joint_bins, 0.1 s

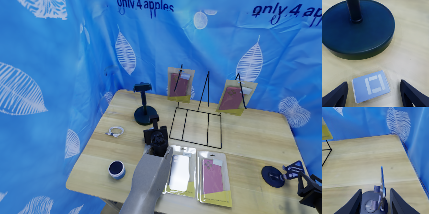R joints 44 -2 -29 134 -27 -24 4, 336 -434 149, 93 -20 -32, -25 -96 -12, 36. L joints -1 1 -20 -97 24 35 -41, 605 95 14, 79 17 -59, 21 -98 1, 66. Torso joints -345. Base. Camera 159 60 708, 66 0 -75, 1 -100 0

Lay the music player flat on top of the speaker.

128 128 128 128 128 128 128 102 128 128 128 129 128 127 128 179 128 128 128 128
